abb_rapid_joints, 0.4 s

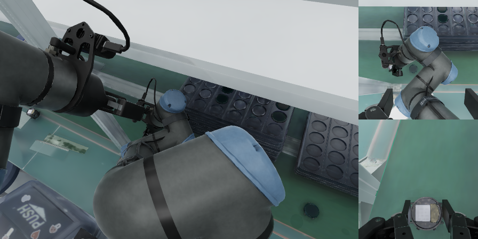R joints -42 -132 -99 -18 116 -50, 486 298 40, -11 53 -84, 98 21 1, 42. L joints -77 -55 -113 -76 85 11, 373 147 456, 45 1 -89, 2 -100 0, 88. Camera 207 -141 833, 41 36 -84, 47 -87 -15
T_ROB_R: MoveAbsJ [-41.7,-132.3,-98.9,-18.0,116.0,-50.0], vmax, fine, tool0;
T_ROB_R: g_MoveTo 42.4;
T_ROB_L: MoveAbsJ [-76.8,-55.4,-112.6,-75.9,84.6,10.5], vmax, fine, tool0;
T_ROB_L: g_MoveTo 87.6;

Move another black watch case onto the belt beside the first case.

T_ROB_R: MoveAbsJ [-43.2,-126.5,-116.1,2.5,112.5,-33.9], vmax, fine, tool0;
T_ROB_R: g_MoveTo 2.4;
